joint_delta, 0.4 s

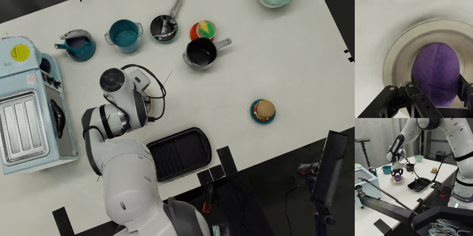R joints 9 33 -12 -109 7 141 19, 624 -29 44, -3 -3 -100, 44 90 -4, 51. Camera 375 -92 1113, 12 -6 -99, -42 -91 0

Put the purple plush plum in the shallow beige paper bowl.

R487508513504518518483467
